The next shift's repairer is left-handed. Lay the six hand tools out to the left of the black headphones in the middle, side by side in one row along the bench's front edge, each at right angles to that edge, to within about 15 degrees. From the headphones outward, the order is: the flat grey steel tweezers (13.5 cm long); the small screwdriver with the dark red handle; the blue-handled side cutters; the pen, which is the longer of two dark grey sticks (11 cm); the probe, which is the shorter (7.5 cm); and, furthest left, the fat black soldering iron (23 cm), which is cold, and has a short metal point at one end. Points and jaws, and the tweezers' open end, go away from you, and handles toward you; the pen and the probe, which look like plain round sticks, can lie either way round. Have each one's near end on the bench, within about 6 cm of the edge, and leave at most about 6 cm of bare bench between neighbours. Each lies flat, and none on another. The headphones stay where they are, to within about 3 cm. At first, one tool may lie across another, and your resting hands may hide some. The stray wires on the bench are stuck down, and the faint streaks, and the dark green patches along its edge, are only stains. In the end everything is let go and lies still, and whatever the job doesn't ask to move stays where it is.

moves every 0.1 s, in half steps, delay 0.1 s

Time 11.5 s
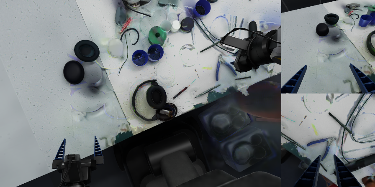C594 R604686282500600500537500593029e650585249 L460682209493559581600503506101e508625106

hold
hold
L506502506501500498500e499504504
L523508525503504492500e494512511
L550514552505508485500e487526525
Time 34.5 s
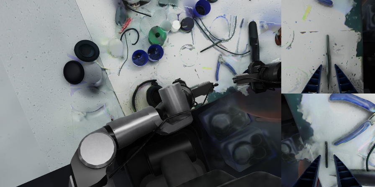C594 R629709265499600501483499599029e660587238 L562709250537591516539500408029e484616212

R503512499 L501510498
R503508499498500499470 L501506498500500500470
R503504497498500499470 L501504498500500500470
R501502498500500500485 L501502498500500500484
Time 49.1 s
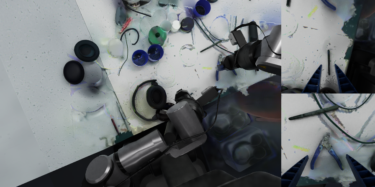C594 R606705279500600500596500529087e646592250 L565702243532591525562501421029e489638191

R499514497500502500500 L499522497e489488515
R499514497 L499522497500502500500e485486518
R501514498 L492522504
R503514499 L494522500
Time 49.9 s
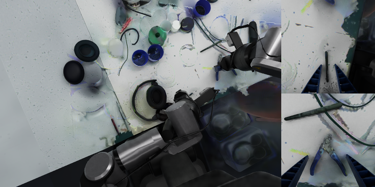C594 R605710278500600501596500528087e644595250 L566709243533591525560500420029e488636193

R503506499498502499460 L495506503499500502470
R504504499498502499460 L495502503499500502470
R503502499500500500460 L497500501500500500484
R502500501500500500460 L497500501500500500495
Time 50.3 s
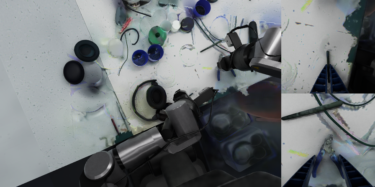C594 R605711278500600500596500528042e644596250 L565710243532591525560500420005e488635194

R503500499500500500460 L498502499500500500495
R503500499500500500460 L497502501500500500495
R504500499500500500460
R502500501500500500460
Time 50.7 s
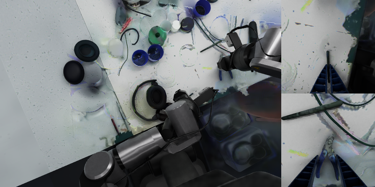C594 R605711278500600500596500528041e644596250 L565710243532591525560500420005e488635194

R500482500 L498482499
R498464499 L500464500
R482428496500488500490 L482430496496486492495
R466400489499474502490 L462406487492472487495e436478496
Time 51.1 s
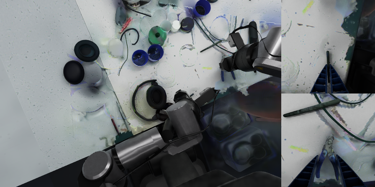C594 R606706277501600499596499529041e645593250 L564705242533591525562499421005e485634194

R443398481499468502490 L438412477492468487495e418476481
R435408472499468502490 L423424472496470488495
R427410467499468504490 L416434468493468489495
R430410469499470502490 L417434464493466489495
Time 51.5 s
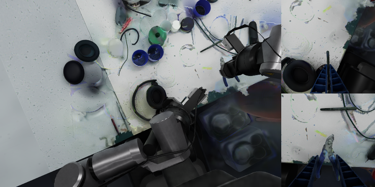C594 R594685269501600496586501551041e646584252 L548686236535590527579487441005e470630189

R456444486501482503490 L454460481498480493495e446470478
R480480502503494503490 L487490494e475478504
R499498504
hold
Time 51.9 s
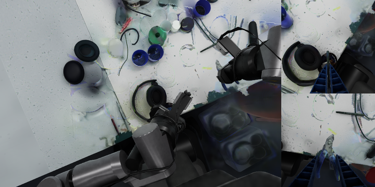C594 R589678267501600496582501558041e644581253 L542682234535589530584484448005e461626184

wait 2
L497500501e499500497
L490504505499492496495e495506484
L475510511497482491495e492512461
L458518513496474488495e490518440
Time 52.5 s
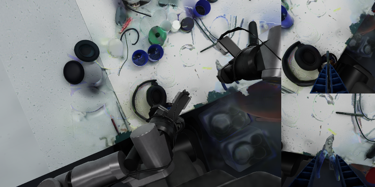C594 R589678267501600497582501558041e644581253 L541682235537588531586481453005e460627179

L438526515496466488495e490518423
L417536510495460490495e488516408
L392544500496456492495e491510394
L372552487495452496495e492502384
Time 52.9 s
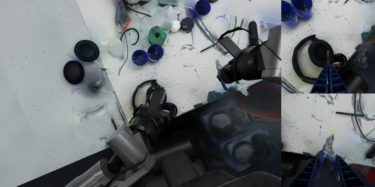C594 R589678267501600497582501558041e644581253 L525688238535585539593472477005e458629162

L353560468494450500495e495490380
L338560449494452506495e500478378
L327558426492456512495e503468381
L328550409492460516495e507458389
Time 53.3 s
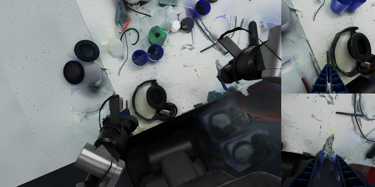C594 R589678267501600497582501558041e644581253 L493699229518588545596475511005e458626139

L332540396491466520495e509450398
L345530390491472520495e511446411
L359518392491476520495e511444423
L380508397491480520495e509448440
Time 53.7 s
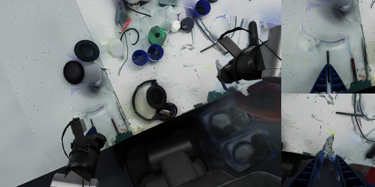C594 R589678267501600497582501558041e644581253 L461705208496591542594489532005e459616121

L404500414492486518495e507454454
L432498433492492512495e506466468
L458498461496496507495e504480482
L482500484e503492492
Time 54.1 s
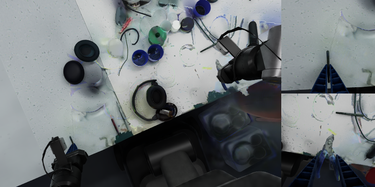C594 R589678267501600497582501558041e644581253 L447704196485591538592499539005e460609113

L494502492
L496502494
L495502496
L497500497
